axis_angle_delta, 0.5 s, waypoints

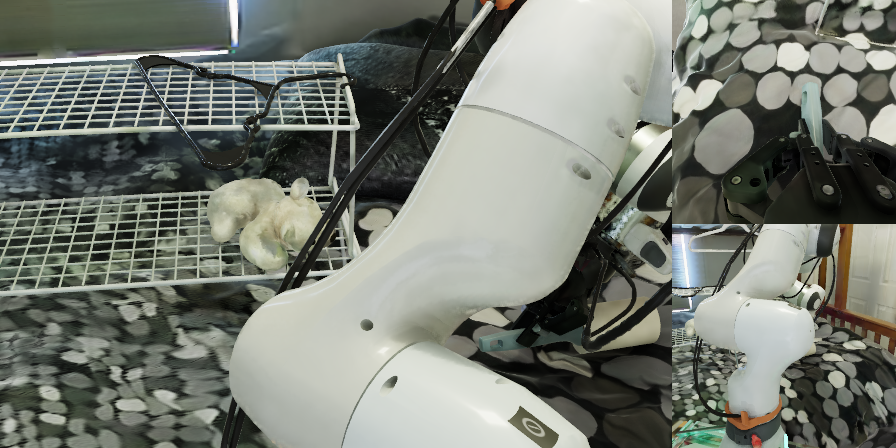R 558 123 370, -38 41 -83, 71 70 2, 21. Camera -400 -218 1081, 73 48 -49, 55 -83 0

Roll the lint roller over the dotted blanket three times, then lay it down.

position: -8.8 -8.5 0.8; rotation: 0.51 0.86 -0.08 5.5; gripper: 0.0
